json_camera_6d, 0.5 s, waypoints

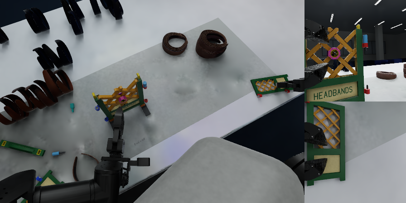R 665 -92 945, -8 -12 99, 99 -15 6, 28. L -126 38 729, 6 -93 36, -5 36 93, 44. Camera 872, 0 -38 -93
{"right": {"position": [0.665, -0.092, 0.945], "rotation": [-0.138, -0.982, -0.131, 0.987, -0.147, 0.061], "gripper": 0.028}, "left": {"position": [-0.126, 0.038, 0.729], "rotation": [0.997, 0.074, 0.024, -0.049, 0.359, 0.932], "gripper": 0.044}}

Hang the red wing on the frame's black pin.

{"right": {"position": [0.663, -0.094, 0.961], "rotation": [-0.139, -0.981, -0.136, 0.987, -0.149, 0.063], "gripper": 0.027}, "left": {"position": [-0.126, 0.038, 0.729], "rotation": [0.997, 0.074, 0.025, -0.050, 0.360, 0.932], "gripper": 0.044}}
